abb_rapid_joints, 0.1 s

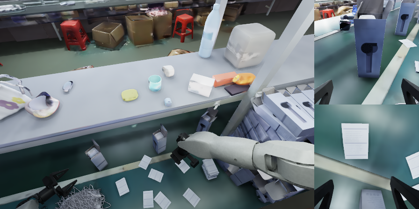R joints -53 -25 101 65 95 51 15, 530 -79 117, 0 0 -100, -65 76 0, 78. L joints 7 31 11 -18 30 -47 83, 419 536 131, 74 -65 -17, -66 -75 0, 89. Torso joints -30. Base. Head 0 49. Camera 158 60 1029, 66 0 -75, 0 -100 0
T_ROB_R: MoveAbsJ [-53.0,-24.6,101.1,64.6,95.5,51.3,14.7], vmax, fine, tool0;
T_ROB_R: g_MoveTo 77.7;
T_ROB_L: MoveAbsJ [7.4,30.7,10.8,-18.4,30.3,-47.4,83.1], vmax, fine, tool0;
T_ROB_L: g_MoveTo 89.3;
Set_torso [-30.0];
Set_base [0.0,0.0,0.0];
Set_head [0.0,48.7];

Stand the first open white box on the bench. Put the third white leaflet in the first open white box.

T_ROB_R: g_MoveTo 76.7;
Set_base [10.2,-0.5,-0.3];
